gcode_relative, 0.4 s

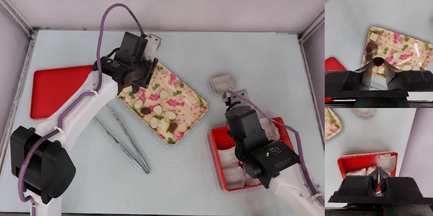R 316 -263 119, 61 -32 -72, 14 -86 50, 2. L 504 72 84, 52 -26 -82, -43 -90 1, 32. Camera 161 0 750, 33 1 -94, 2 -100 0

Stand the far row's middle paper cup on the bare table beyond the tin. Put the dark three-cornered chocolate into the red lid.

T1 G91 G1 X42.0 Y-15.6 Z0.6 A0.7 B0.2 C0.3 S0.6
T2 G91 G1 X-5.6 Y59.0 Z-1.4 A-0.2 B0.1 C2.5 S22.0
